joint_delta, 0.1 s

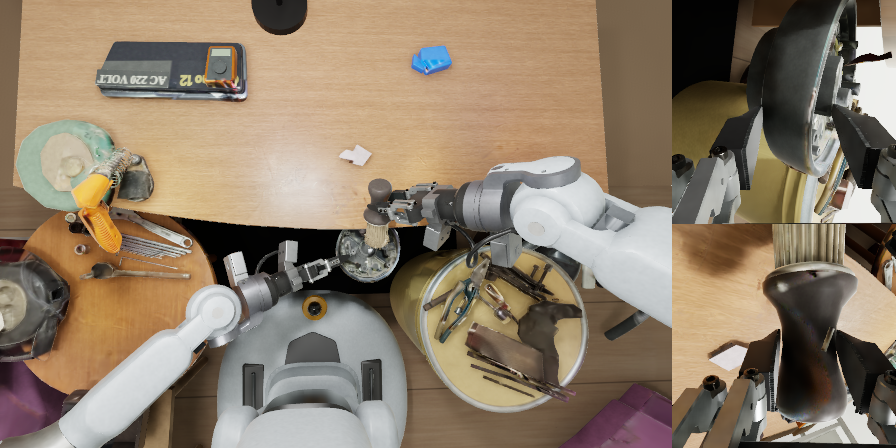R joints 23 25 -91 107 -82 27 8, 389 -134 246, 14 61 -78, -53 71 46, 37. L joints 67 -56 18 -96 -97 20 -3, 278 -69 108, 31 -83 -47, 16 -44 88, 47. Camera 306 -21 871, 7 -5 -100, -1 -100 5

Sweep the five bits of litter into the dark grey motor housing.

R530466507543512534486463 L500500501500500500500456
